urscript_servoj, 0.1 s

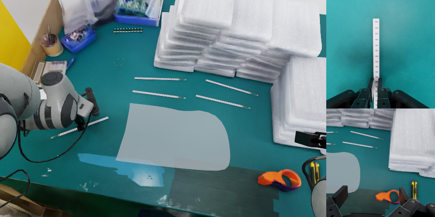R joints -3 -64 -7 -161 -3 126 -9, 352 -391 402, 50 -1 -87, 3 -100 3, 88. L joints -15 18 16 -145 -13 162 69, 454 368 15, 0 0 -100, -85 -53 0, 10. Camera 73 -45 954, 48 7 -87, 15 -99 0
servoj([-0.0476, -1.1099, -0.1165, -2.8029, -0.0529, 2.2051, -0.1609]) # right
rq_move(0) # right
servoj([-0.2625, 0.3115, 0.2714, -2.5337, -0.2228, 2.8311, 1.2104]) # left
rq_move(227) # left

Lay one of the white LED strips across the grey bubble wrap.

servoj([-0.0195, -1.0521, -0.1341, -2.7999, -0.0477, 2.2403, -0.2019]) # right
rq_move(115) # right
servoj([-0.2839, 0.2684, 0.2984, -2.5431, -0.1885, 2.7997, 1.1835]) # left
rq_move(255) # left
